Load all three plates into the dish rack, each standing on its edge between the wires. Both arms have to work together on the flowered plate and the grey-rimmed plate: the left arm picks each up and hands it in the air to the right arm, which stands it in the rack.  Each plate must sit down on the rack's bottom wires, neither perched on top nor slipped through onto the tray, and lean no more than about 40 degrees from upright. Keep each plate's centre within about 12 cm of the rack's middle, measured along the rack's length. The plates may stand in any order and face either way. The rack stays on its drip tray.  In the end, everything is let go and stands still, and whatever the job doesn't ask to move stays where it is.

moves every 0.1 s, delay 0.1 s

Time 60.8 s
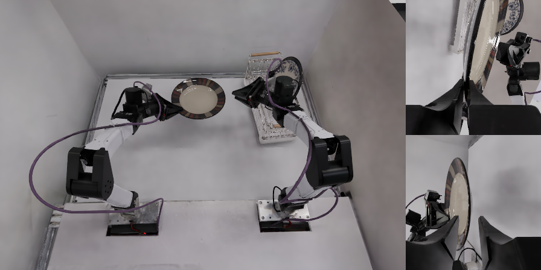C561 R532677399430527566539592504028 L478684385575538555530408524007

R492508487496496502500 L499505500
R492508487496496502500 L499505500
R493506489497497502500 L499505500
R496503493498498501500 L499505500
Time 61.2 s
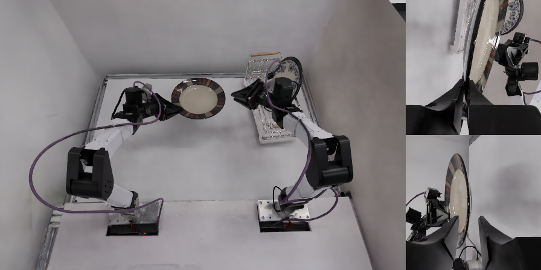C561 R531678397428528564538592503028 L478684385575538555530408524007

R498500496 L499505500
L499505500
L499505500
L500504500
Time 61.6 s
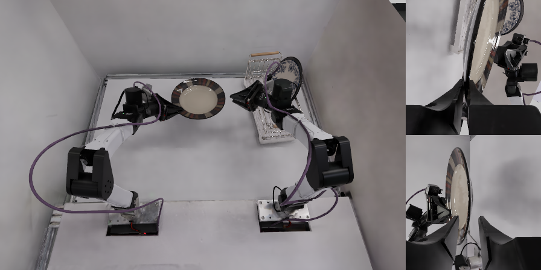C561 R530678395427527562537593503028 L478684385575538555530408524007

L500503500
hold
hold
hold
